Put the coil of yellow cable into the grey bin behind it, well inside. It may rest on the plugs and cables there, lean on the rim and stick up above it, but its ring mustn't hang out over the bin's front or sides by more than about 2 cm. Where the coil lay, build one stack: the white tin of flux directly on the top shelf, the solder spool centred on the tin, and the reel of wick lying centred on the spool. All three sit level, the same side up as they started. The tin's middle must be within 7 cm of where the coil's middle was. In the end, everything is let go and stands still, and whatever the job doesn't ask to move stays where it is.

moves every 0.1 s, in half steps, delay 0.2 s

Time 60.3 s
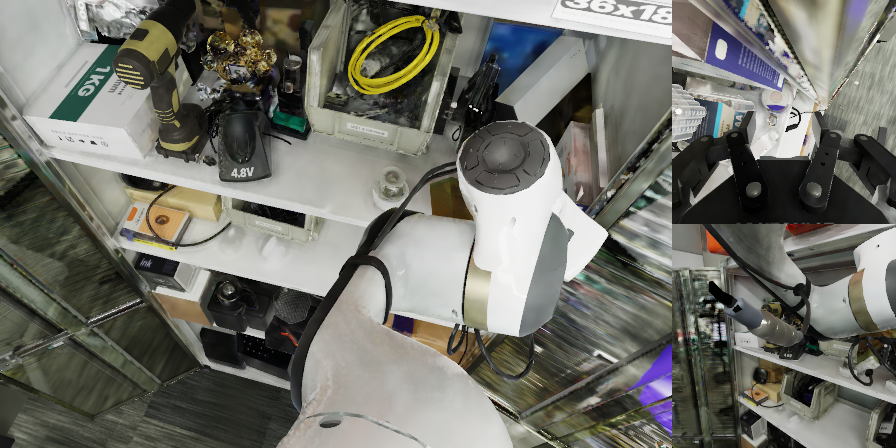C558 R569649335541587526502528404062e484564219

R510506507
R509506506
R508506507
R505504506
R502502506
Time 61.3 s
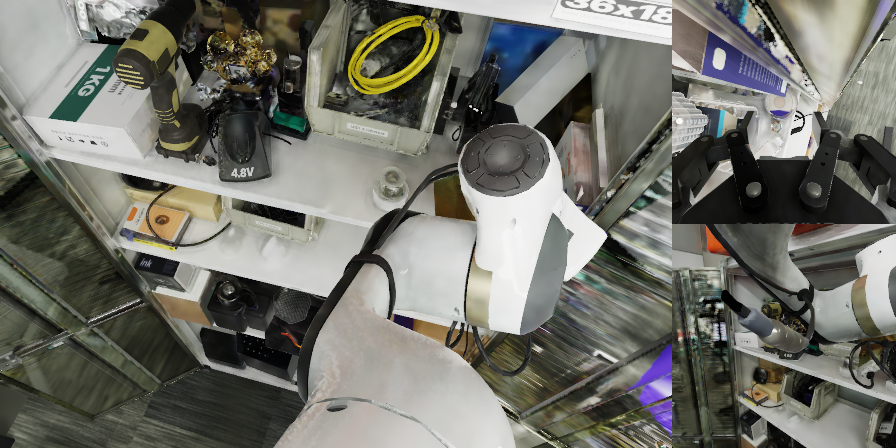C558 R571650336542587527500530405062e484565221

R499500496
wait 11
R503512500
R508524504
R508522504
R514526509
R517528512
R518528514
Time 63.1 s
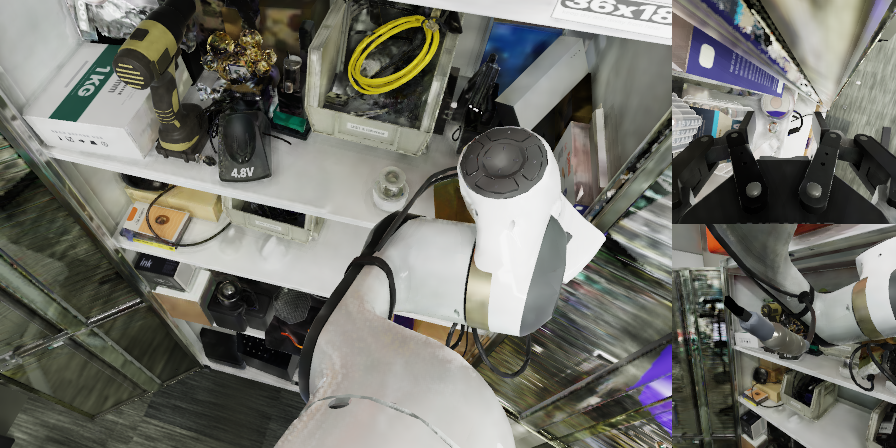C558 R571651336542587526500529404062e485565221

R518524517
R518522517
R518520517
R519518518
R519516518
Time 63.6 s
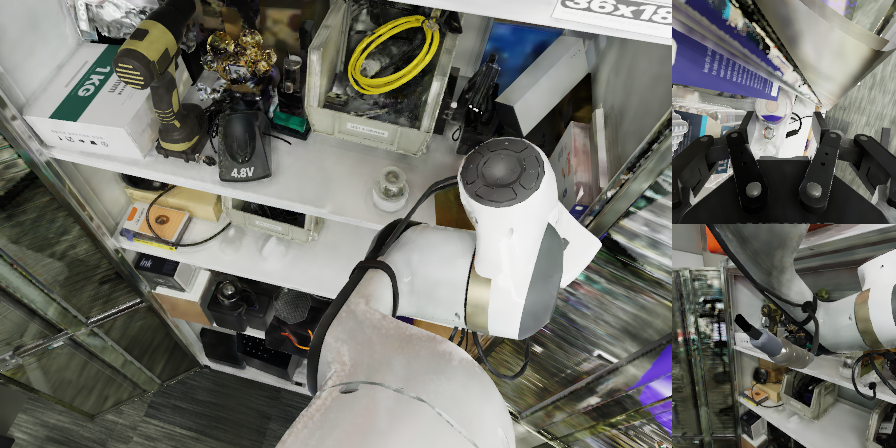C558 R572655336542587525500528404062e485566223

R519514518
R516508518
R516504518
R513502517
R513500517
